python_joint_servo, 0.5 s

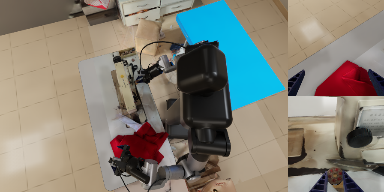R joints 19 -36 14 -123 160 -31 97, 343 -230 47, 78 25 -57, 31 -95 0, 25. L joints -2 30 24 -125 47 74 102, 437 330 202, 78 -20 -59, -26 -97 -2, 103. Camera 260 203 1123, 2 -27 -96, -100 -5 0
right.servo_j([0.340, -0.630, 0.240, -2.143, 2.801, -0.537, 1.692])
right.gripper.move(0.025)
left.servo_j([-0.043, 0.523, 0.418, -2.190, 0.825, 1.288, 1.786])
left.gripper.move(0.103)

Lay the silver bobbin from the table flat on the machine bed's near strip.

right.servo_j([0.301, -0.586, 0.275, -2.130, 2.792, -0.563, 1.625])
right.gripper.move(0.000)
